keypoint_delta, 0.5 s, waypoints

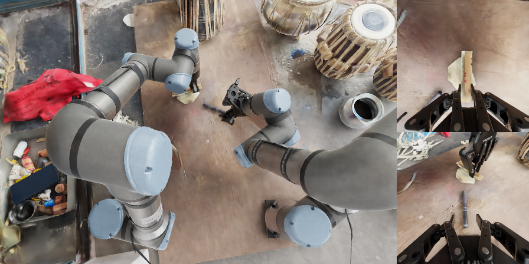R 82 929 342, -46 86 22, 44 0 90, 59. L -52 938 451, 1 100 -5, -30 6 95, 27. Camera 968, -3 97 26, 100 3 0

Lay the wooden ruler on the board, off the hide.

R508482497488500474511500526 L490496531506499481490503532
